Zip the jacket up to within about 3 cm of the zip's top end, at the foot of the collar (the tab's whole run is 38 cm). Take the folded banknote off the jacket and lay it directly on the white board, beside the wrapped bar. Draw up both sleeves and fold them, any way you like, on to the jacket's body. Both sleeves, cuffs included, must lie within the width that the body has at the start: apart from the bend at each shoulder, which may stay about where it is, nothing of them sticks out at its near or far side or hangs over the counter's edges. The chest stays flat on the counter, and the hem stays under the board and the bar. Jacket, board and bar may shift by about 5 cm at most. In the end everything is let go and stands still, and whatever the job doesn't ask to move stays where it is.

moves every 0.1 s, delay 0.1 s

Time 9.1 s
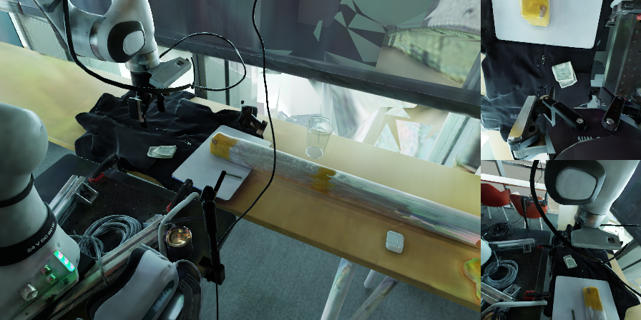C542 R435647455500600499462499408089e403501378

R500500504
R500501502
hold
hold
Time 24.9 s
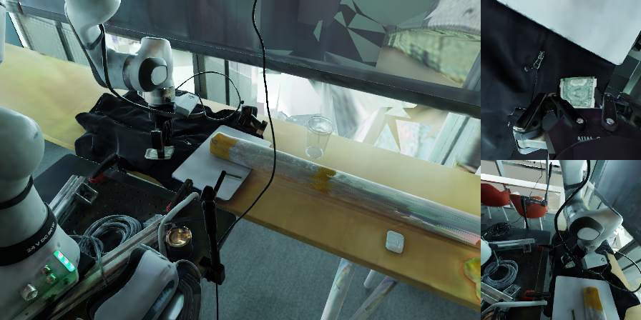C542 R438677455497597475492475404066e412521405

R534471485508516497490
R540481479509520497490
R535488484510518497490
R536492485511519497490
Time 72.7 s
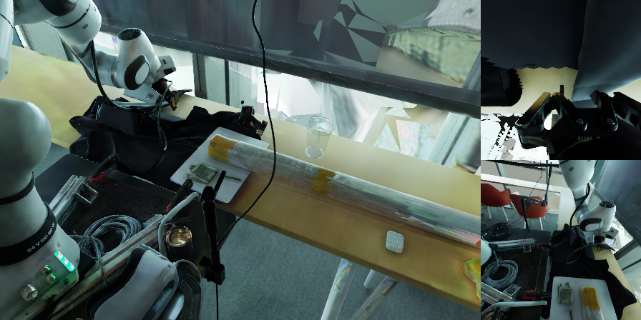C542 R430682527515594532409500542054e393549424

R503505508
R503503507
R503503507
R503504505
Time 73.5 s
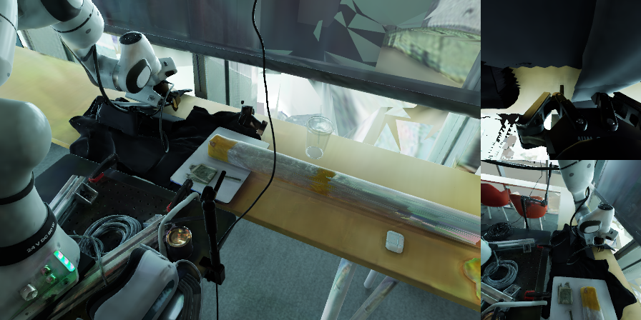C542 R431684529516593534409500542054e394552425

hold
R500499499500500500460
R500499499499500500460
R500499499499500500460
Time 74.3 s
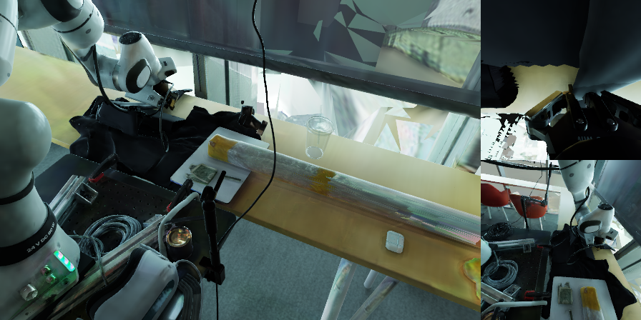C542 R430683529516593534409499542022e394552425

R501500498499500500478
R501500498499500500478
R501500498
R501500498
R501500498
R501500498
R501500498
R501500498
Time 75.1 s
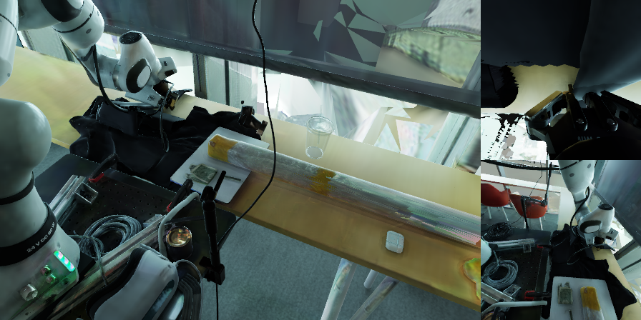C542 R430683529515593534409500542022e394552425

R501500498
R501499498
R501499498
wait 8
R502485501
R503470503
R504454506
R504443508
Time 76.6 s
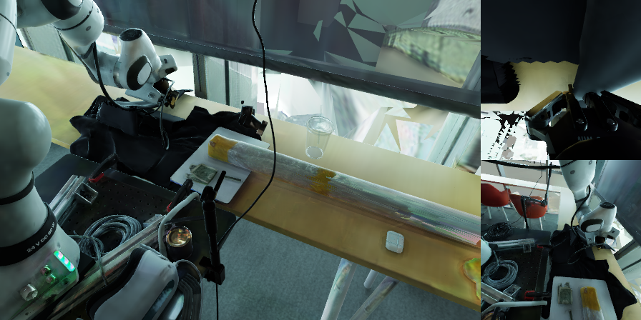C542 R431678530515593534410500543022e394548424

R504433510
R504428512
R504425514
R504424516
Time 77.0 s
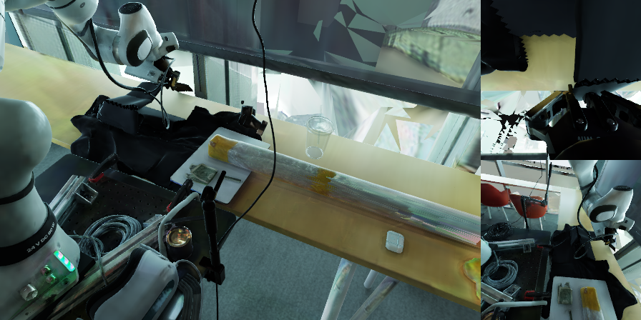C542 R434658534515593533410500543022e394538419

R503424518
R503424521
R503424524
R503424526502498498490
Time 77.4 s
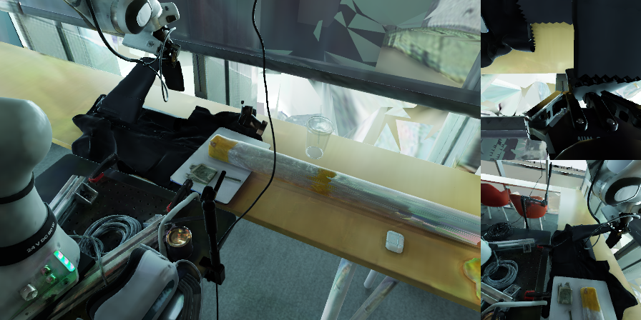C542 R437636537515593532410499544022e394529414

R503424528502498498490
R503424529501498498490
R502425529501498499490
R502426530502497499490
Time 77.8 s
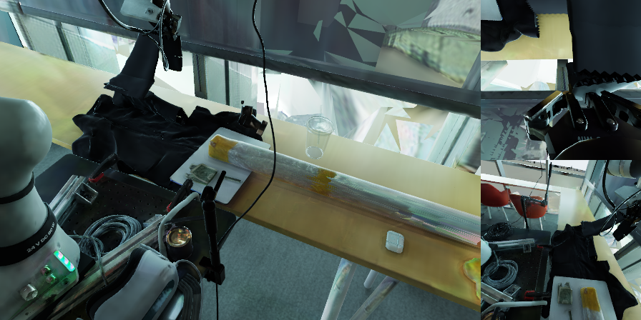C542 R439614542515594532410500544022e396525411

R502431529502497499490
R501437528502497499490
R500442528502497498490
R499445528502497498490
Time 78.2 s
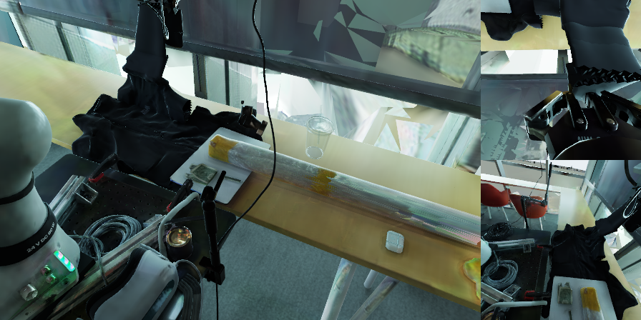C542 R442594545515594532410499544022e398524410

R497462525502497498490
R496478524502497498490
R494493522502497498490
R494500521502497498490
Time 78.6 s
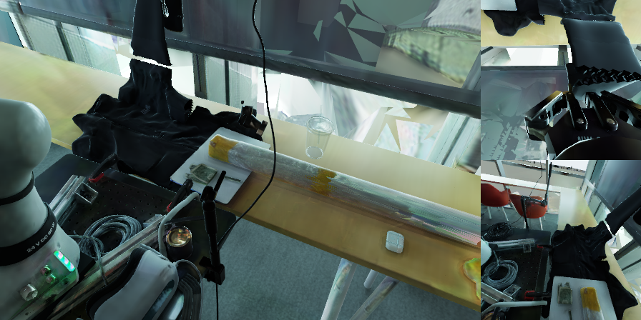C542 R443584547515594532410499544022e399525410

R493502520502497498490
R493500519502497498490
R493497517503497499490
R494493514503497499490
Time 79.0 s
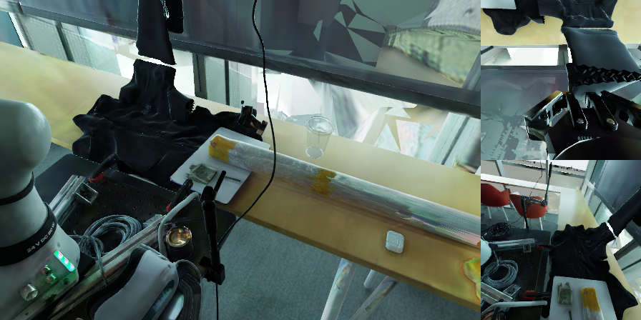C542 R442587549516594531410501544022e400527412

R494489511503498500490
R493488508503498500490
R492491505
R491496502
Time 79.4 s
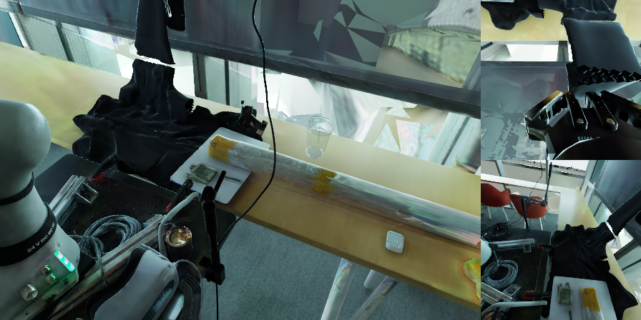C542 R443585551517593533410501544022e400529414

R492499500
R494501499
R496501499
R497501499
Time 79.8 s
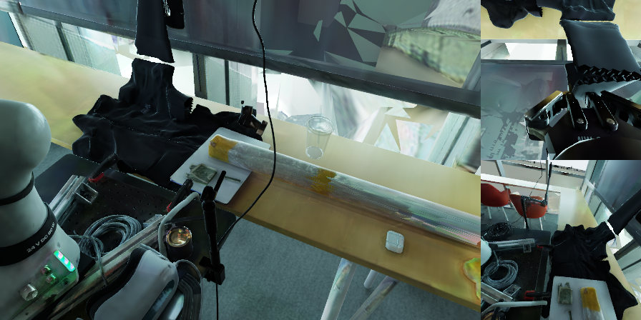C542 R442585552517593534410501543022e400529414

R497500498
R498500498
R498500498
R498500498
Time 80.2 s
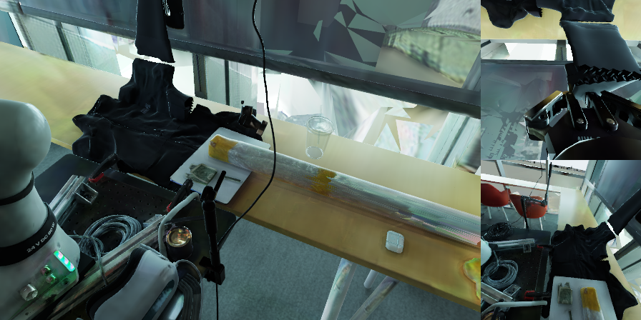C542 R441585552517593534410501543022e400529414

R498500498
R499500498
hold
hold
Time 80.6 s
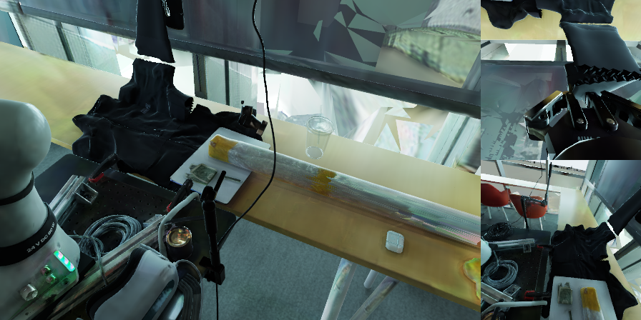C542 R441585552516593534409500543022e400528413

hold
hold
hold
hold
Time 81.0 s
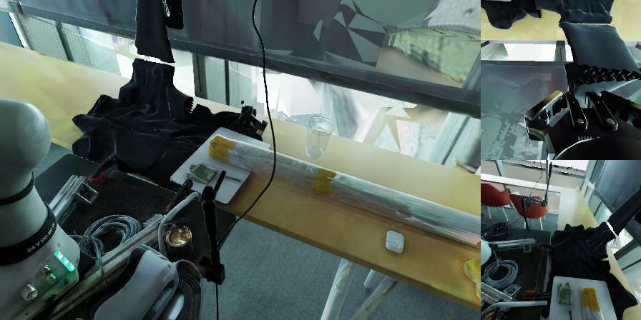C542 R441585551516593534409500542022e400528413

hold
R503515503
R505529506500502500490
R505531506
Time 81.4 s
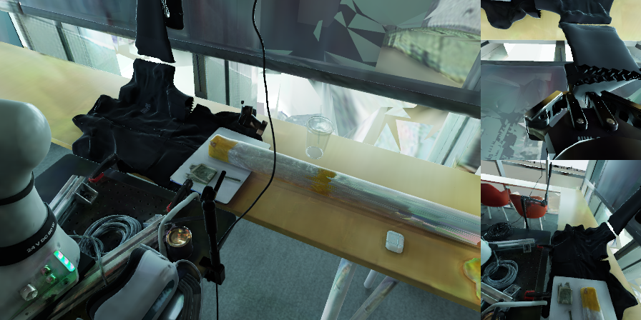C542 R441586552515593534409499543022e400528413

R505539506
R504545504
R503538503500502499490
R499539496
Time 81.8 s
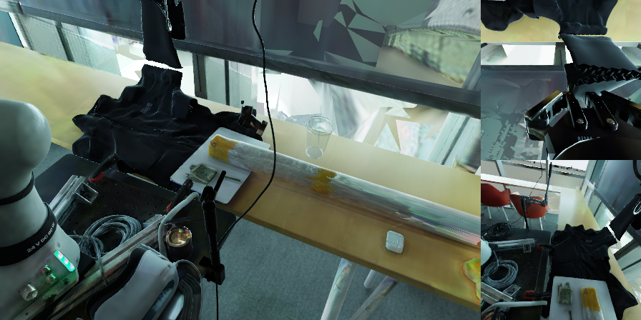C542 R441596552515593534410499543022e399529414

R496540490
R496534489
R491530479
R487525470
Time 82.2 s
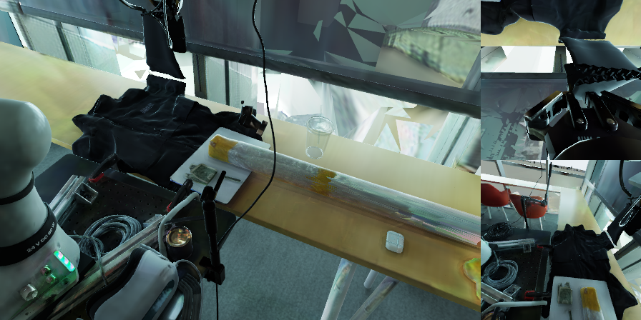C542 R440609550516592534410500543022e397529413

R484522463
R481520457
R478521454
R477523453
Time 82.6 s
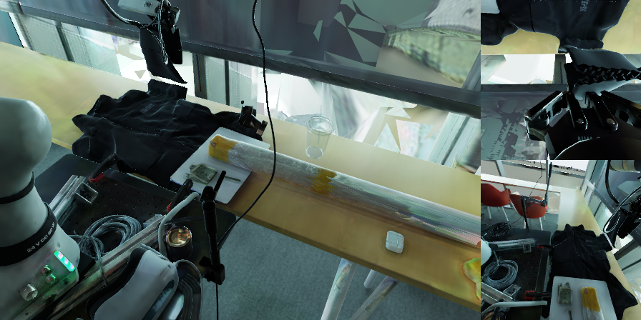C542 R436616541516592535410499543022e394523409

R483516464
R484517466
R485518467
R484522465
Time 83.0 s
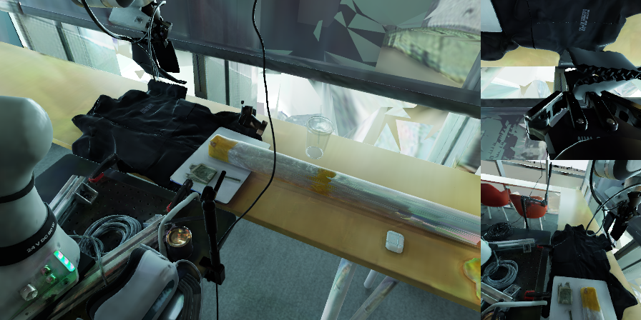C542 R431623531515593534410499543022e392518404

R488517473
R488518473
R488519473
R486523470
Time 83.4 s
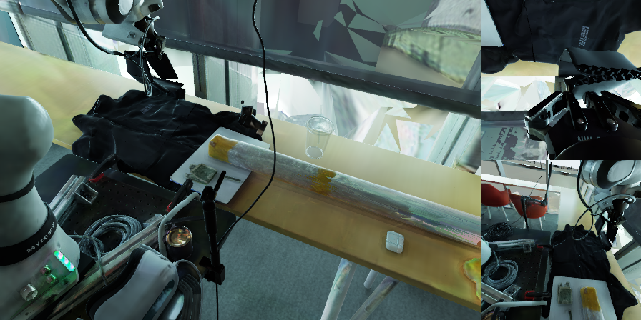C542 R426631522515593534410499544022e390515402

R490516478
R490519478
R490521479
R489525477
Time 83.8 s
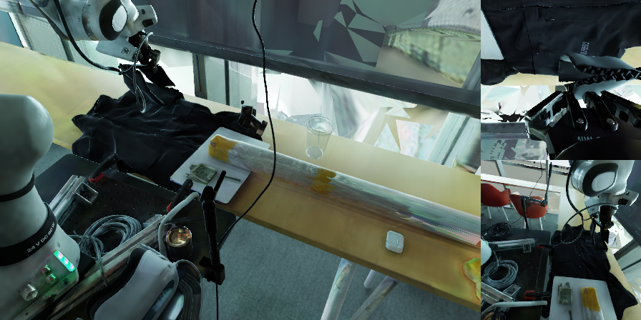C542 R423638514515593534410499544022e389514400

R488530476
R488534477
R489534480
R491535483
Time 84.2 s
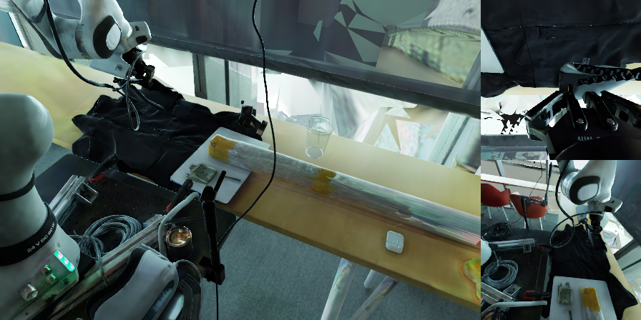C542 R418648505516593534410499544022e387515401

R493533488
R494531491
R496525496
R498522499
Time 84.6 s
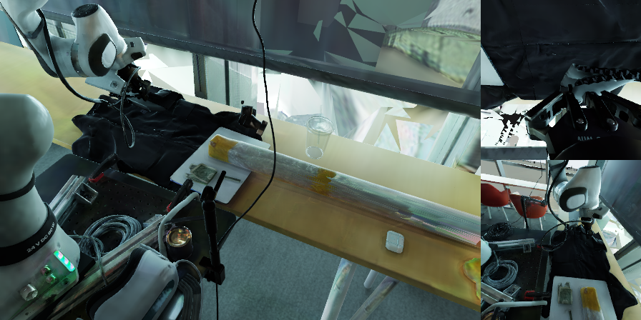C542 R416656498516593534410500544022e386516402

R499519502
R499517503
R499516503
R499516504
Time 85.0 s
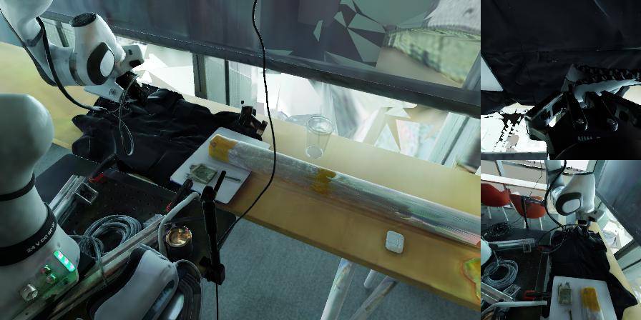C542 R415659496517593534410500544022e385518404

R498515504
R498515504
R498515504
R498512505
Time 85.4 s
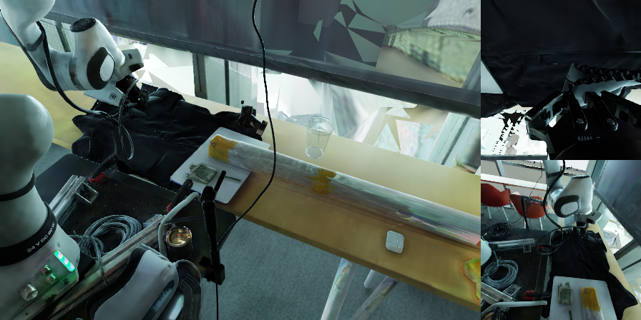C542 R415661495517592534410500544022e385519405

R499510506
R499508507
R499507507
R499507507
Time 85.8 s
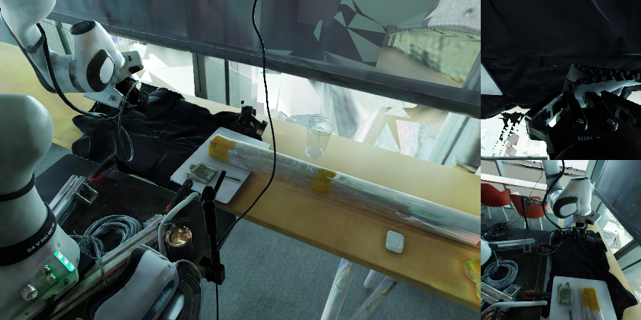C542 R414662495517592534410500544022e385519405

R499507507
R499507508
R500505508
R499503508
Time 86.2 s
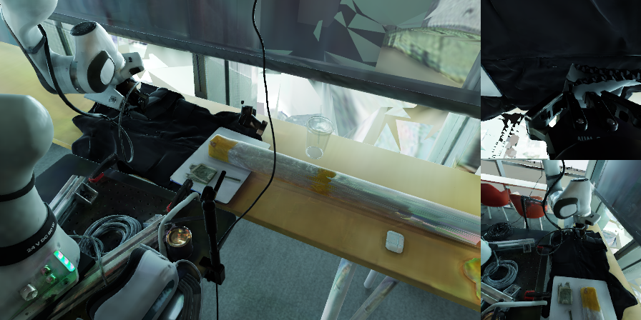C542 R415664495517593534410500544022e386520406

R499501506
R498499504
R497498503
R497498502
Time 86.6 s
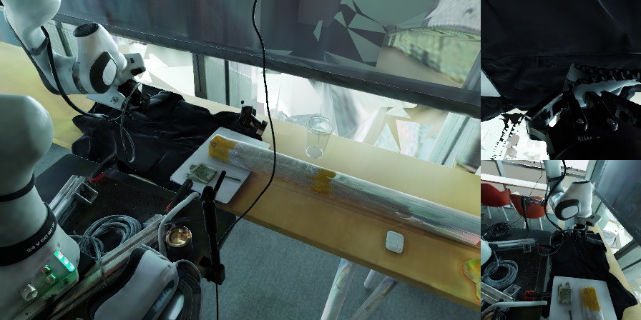C542 R415664496517593534410500545022e386521407

R496498501
R497498500
R497499500
R498499499
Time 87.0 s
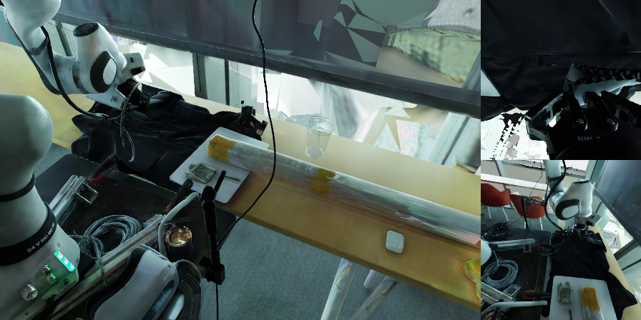C542 R415664497517592534411500545022e386521407

R498499499
R499499499
hold
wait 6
R500499499499500500527
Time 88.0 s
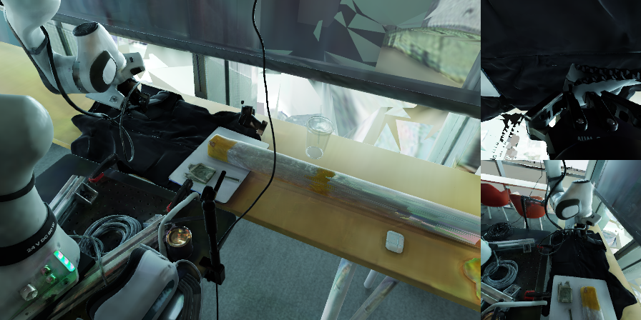C542 R414664497517593534411500545022e386521407

R500499499499500500527
R500499499500500500527
R502499498500500500519
R505500497500500499511
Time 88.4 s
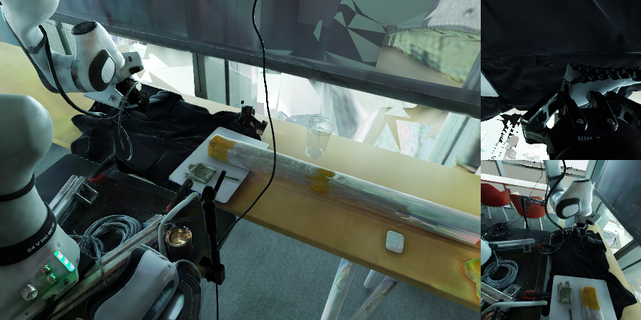C542 R412664497516593534410499544046e385521407

R508501497
R509501496
R509502496
R508502496
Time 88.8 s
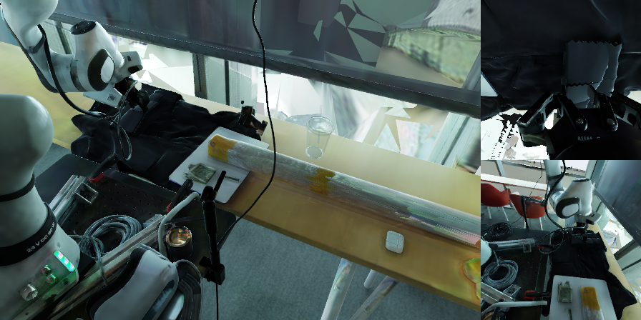C542 R413664497516593534410499544049e385521407

R506501497
R504501499
hold
hold
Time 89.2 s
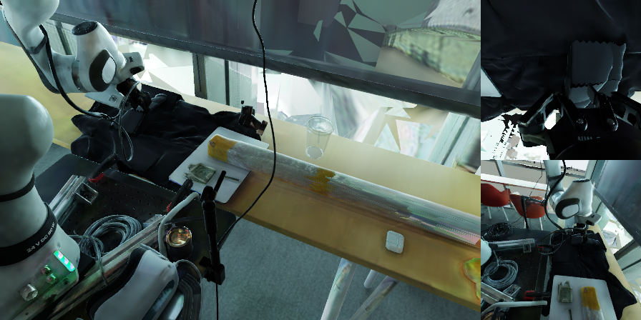C542 R414664496517593533411500545049e385521406

R494481492
R488462483500499500500
R475464473496500502513
R463472465491500506513
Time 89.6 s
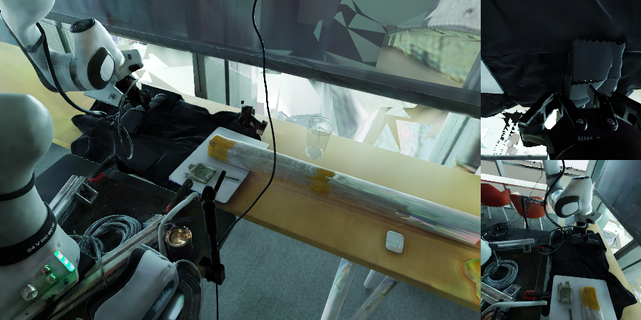C542 R414660495518592534410501544049e384519404

R456483461488501508511
R469491471491501506500
R471495472491502505511
R470499471490502505511
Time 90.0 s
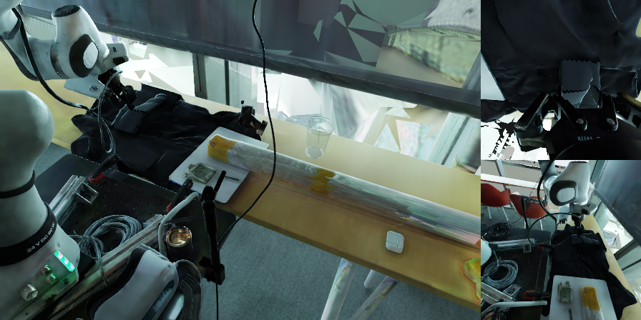C542 R402655486512596524410501543063e381511395

R465500468489502506509
R470498475491502505500
R468498475491502506512
R465499473490502507512
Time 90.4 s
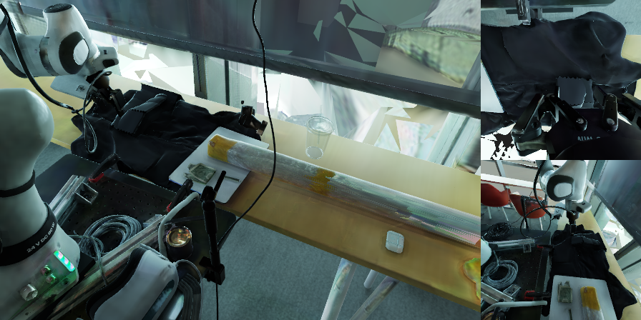C542 R394656478508599514410502543074e381509391

R459500470489502507510
R466499477492502506500
R466505477493503506500
R466512475492503506500
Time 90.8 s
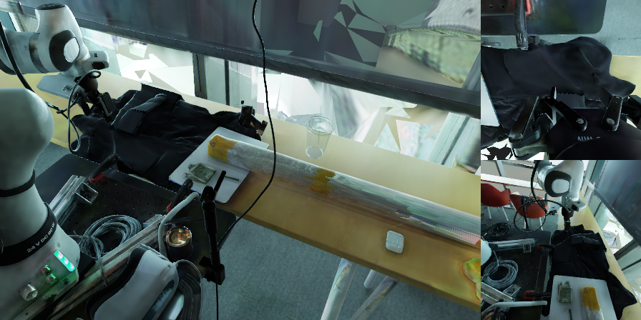C542 R385658470504600504409502542084e380508390

R465517473492503506500
R473514481494502505500
R479516486495502504500
R484518489496502503500
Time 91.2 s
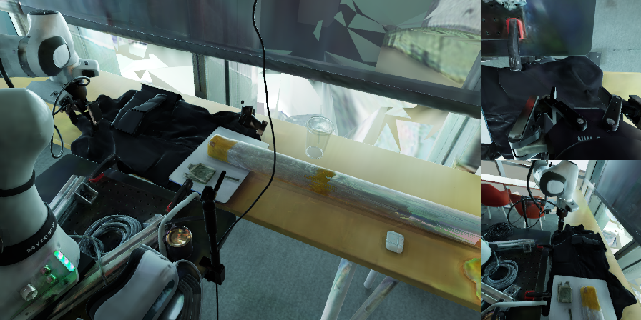C542 R377661463500600498410501543084e379508390

R486520491496502503500
R488520493497502502500
R489518495497501502500
R491516498
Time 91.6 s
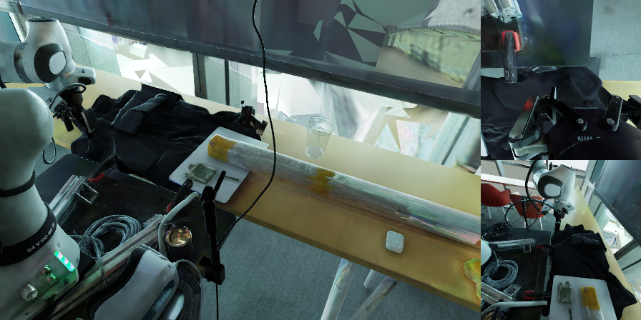C542 R374666459499600494410501544084e378509391

R491514500
R492513502
R492512503500501502500
R492512503
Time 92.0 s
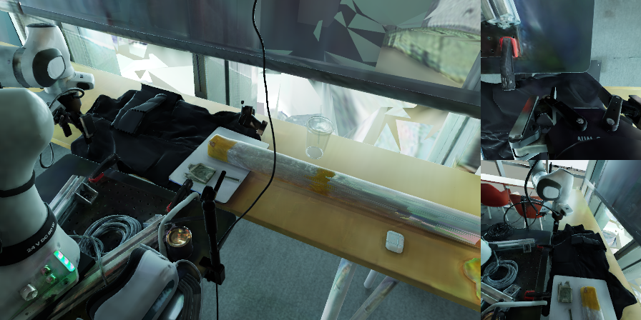C542 R373668456498600492410502544084e377511392

R493511504
R494509506
R495507507
R496506508
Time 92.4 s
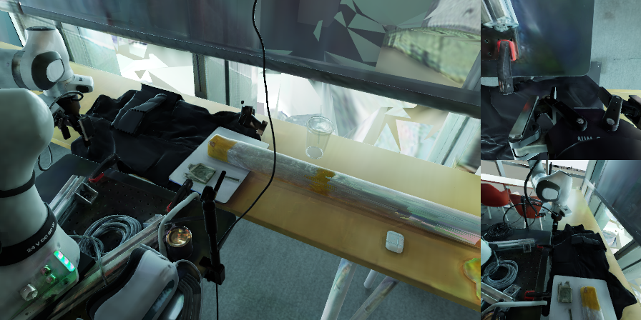C542 R372670455498600491410502544084e376511393

R496505508
R496505508
R496505507
R498504506
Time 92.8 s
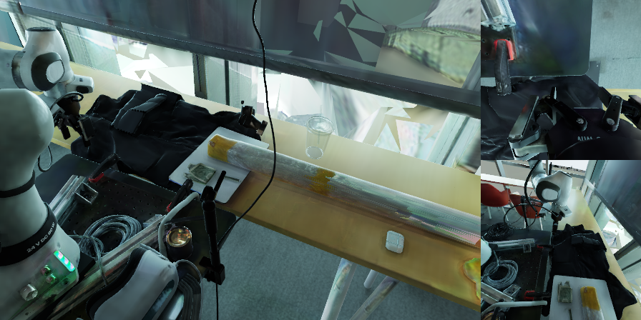C542 R371670457497600492410501544084e376512394

R499503504
R499501502
hold
hold
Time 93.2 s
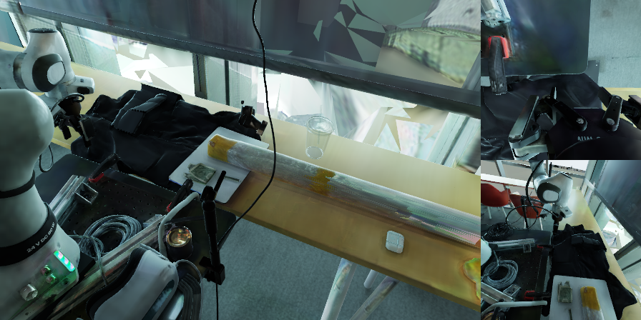C542 R371671458497600493410500545084e376513396

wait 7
R499509498
R498520497
R498530497
R499538497
R500540499
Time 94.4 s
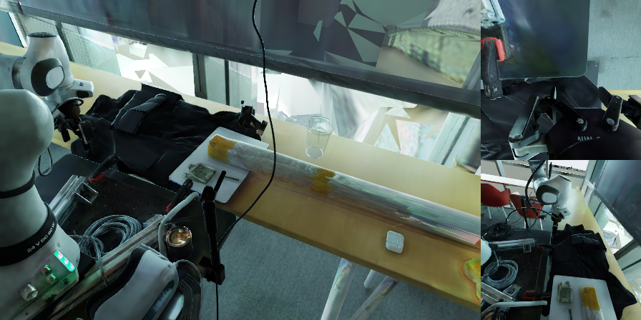C542 R370676456496600493411500545084e375516398

R500537502
R499532503
R499523504
R499520504
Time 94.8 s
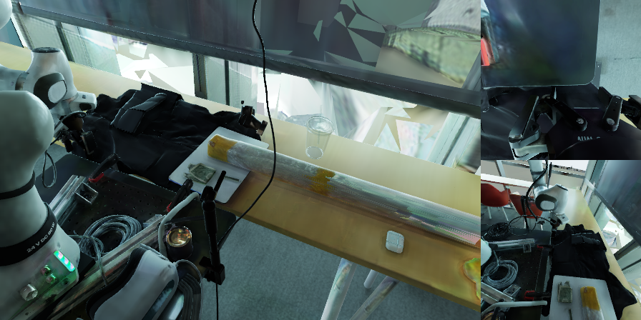C542 R370683456497600493411500545084e374520403

R499521504
R498523504
R498525503
R498527503
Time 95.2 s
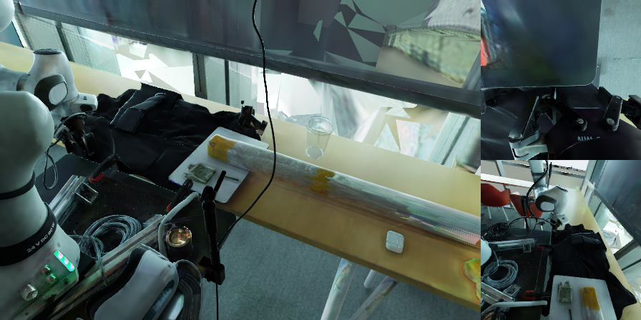C542 R370684456496600493411500545084e375521404

R498529503
R498529503
R498527503
R498525503
